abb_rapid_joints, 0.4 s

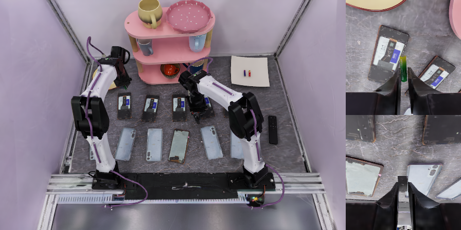R joints 35 121 100 -71 1 26, 288 -79 79, -2 -2 -100, 18 -98 1, 13. L joints -5 115 100 -52 -13 -31, 452 283 124, 40 18 -90, 46 -89 2, 9. Camera -166 -2 989, 46 4 -89, 0 -100 -4
T_ROB_R: MoveAbsJ [35.0,120.8,100.2,-71.3,1.1,25.6], vmax, fine, tool0;
T_ROB_R: g_MoveTo 12.9;
T_ROB_L: MoveAbsJ [-5.4,115.1,100.1,-51.8,-13.4,-30.6], vmax, fine, tool0;
T_ROB_L: g_MoveTo 9.2;

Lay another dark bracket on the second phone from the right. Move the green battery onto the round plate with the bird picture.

T_ROB_R: MoveAbsJ [29.3,122.4,104.4,-72.2,1.1,18.5], vmax, fine, tool0;
T_ROB_R: g_MoveTo 0.0;
T_ROB_L: MoveAbsJ [-0.5,124.9,113.2,-49.9,-9.5,-20.2], vmax, fine, tool0;
T_ROB_L: g_MoveTo 0.0;
